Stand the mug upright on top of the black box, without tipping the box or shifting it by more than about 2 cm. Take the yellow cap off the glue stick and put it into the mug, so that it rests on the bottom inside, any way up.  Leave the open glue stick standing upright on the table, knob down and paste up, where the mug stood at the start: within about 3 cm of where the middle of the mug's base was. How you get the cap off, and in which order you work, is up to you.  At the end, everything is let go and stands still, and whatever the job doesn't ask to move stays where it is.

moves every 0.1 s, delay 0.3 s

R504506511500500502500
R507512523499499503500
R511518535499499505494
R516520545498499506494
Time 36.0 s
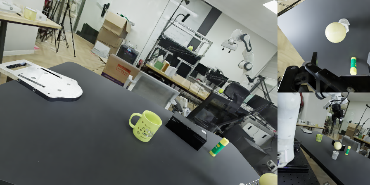C521 R635508312536593508418527550085e593410196

R519522551497498507500
R517516542498498505500
R517516543498498505500
R517516545498498505500
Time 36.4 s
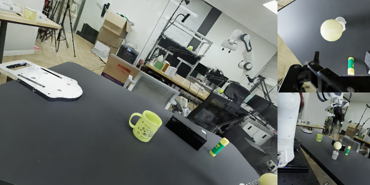C521 R637514321530595507416523549079e597408206

R518517549498497505500
R516514542499497504500
R517517543499497504493
R518518545499497505493
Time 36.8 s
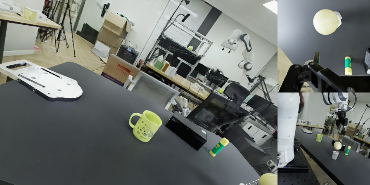C521 R640519330525597506415520548079e603406219

R519519549498497505495
R517515542499497504500
R517517543499498504500
R518518545499497505500
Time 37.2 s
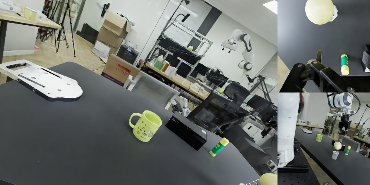C521 R643524340520598505413516547072e611408231

R519519549499497505500
R517515541499498504500
R517517542498498505493
R516517543498498505493
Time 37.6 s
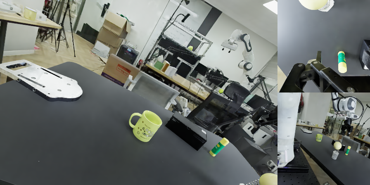C521 R647529350515599504412512545072e618411243

R517518546497497506494
R515515537497498505500
R514515537497498506500
R513514535497498506500
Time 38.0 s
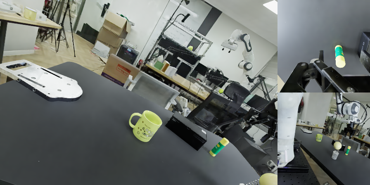C521 R651535361511599504410508544065e624417253

R512512534497498506500
R510511531497499506500
R508509527497499505500
R507507523498499505495
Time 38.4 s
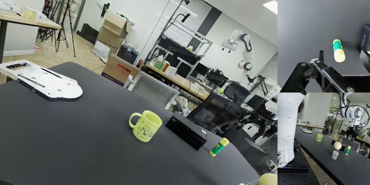C521 R655540371506600502409505542065e630424263

R505504519498499504495
R504502516498499504500
R503501514498499503500
R502501513498499503500
